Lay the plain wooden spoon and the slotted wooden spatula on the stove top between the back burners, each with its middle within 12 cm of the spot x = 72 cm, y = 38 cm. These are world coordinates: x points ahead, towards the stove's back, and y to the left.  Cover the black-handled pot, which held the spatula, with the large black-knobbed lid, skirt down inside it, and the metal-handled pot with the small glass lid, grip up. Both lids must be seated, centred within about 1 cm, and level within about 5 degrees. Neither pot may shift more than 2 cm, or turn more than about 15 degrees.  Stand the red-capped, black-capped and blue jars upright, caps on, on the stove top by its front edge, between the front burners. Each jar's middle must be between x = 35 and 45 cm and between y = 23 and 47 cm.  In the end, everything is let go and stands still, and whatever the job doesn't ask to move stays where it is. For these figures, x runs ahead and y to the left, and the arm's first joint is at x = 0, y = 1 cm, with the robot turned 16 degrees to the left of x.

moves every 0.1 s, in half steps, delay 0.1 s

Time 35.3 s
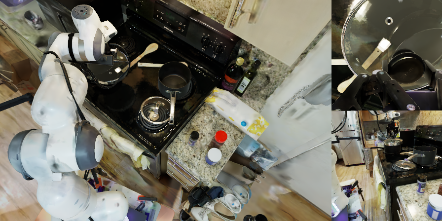C564 R430709422497597525400497501055e438633286

R397468641524450497490
R423466632521462497490
R443466618517470499490
R468464592514482499490
R482460569513488500490
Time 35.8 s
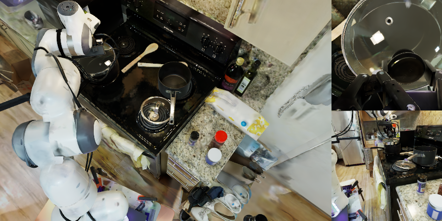C564 R413710435492595530403499476055e434638296

R492458552511492499490
R496458541510494501490
R497458537510494501490
R497460534510494501490
R498464533507496501490
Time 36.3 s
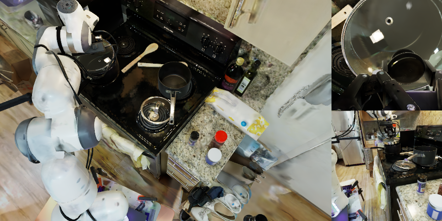C564 R411709439491594532404500473055e434640299

R501470527507498501490
R501478520
R502488510
R500494503
R498500496
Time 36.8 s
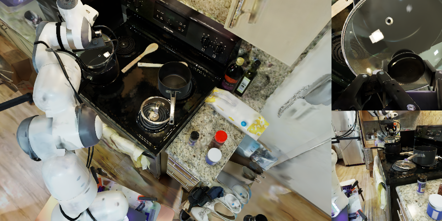C564 R412705443490593536404500472055e433641301

R498502493
R498502493
R500502494
R500502494
R501500496
R501500496
R501500496
R501500496
R501500496
R501500496
R501500496
R501500496
R501500496
R500506497
R500512497
R500514497
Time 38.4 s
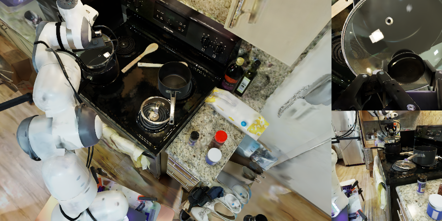C564 R411706443490593535404500472055e433642301

R500516500
R500516503
R500514506
R501514508
R501516511
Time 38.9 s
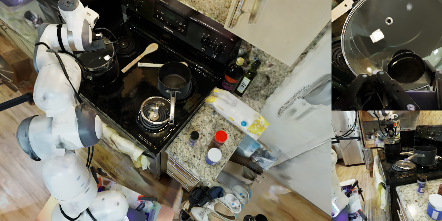C564 R412709442490594533404500472055e433642301

R501516511
R501518514506500500490
R501518514507500498490
R500516516507500498490
R500518516507500498490
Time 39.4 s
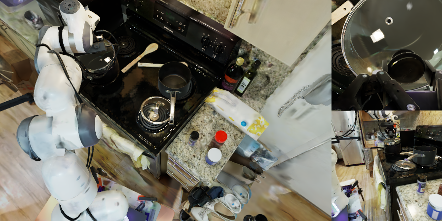C564 R412712441490594532404500472055e433642301

R500520516507500498490
R500518516507500498490
R502516510506500500490
R505514507
R505512504
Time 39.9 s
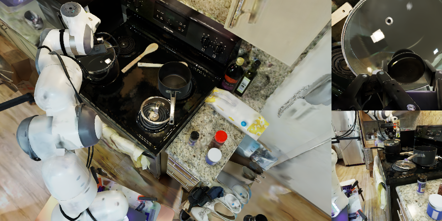C564 R412714441491594532404500472055e433642301

R504512498504500498490
R502512494501500498490
R502508494
R503510497497498497490
R500514500493498496490
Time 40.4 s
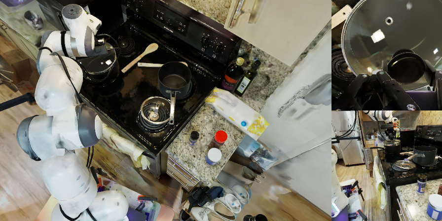C564 R413716440491594532404500473055e433642301

R500514503491498495490
R499518507487498494490
R498520514487498494490
R499518520488500492490
R499520526491500492490
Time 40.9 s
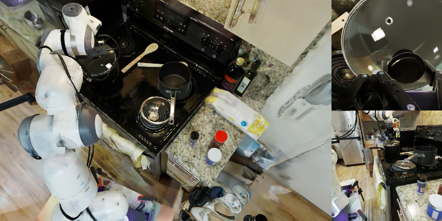C564 R412718439491596526404499472055e433643302

R498520527492500493490
R498518527494500492490
R499518528495500493490
R499518528495500493490
R501518527498500493490
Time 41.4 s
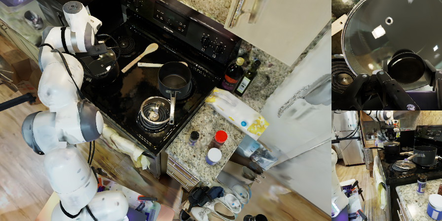C564 R412722440492597521404499472055e432646306

R500518524500500494490
R502520523500502494490
R502518523
R503514521
R503514521
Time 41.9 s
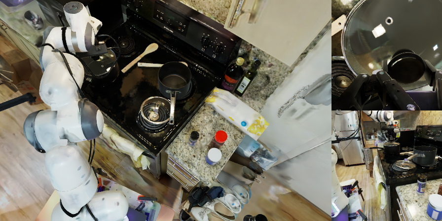C564 R412724440493598520404499472055e432648308

R501514520
R501514520
R501514520
R501514520
R503514518
R503512515
R505510510
R506510505
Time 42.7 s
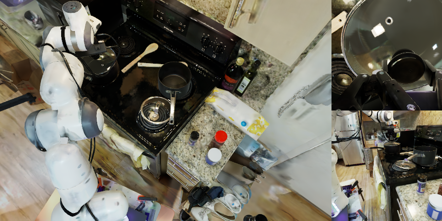C564 R411724443494598521404500472055e431649310

R507510501
R506510500
R507510498
R507510498500500497525
R507510498500500497525
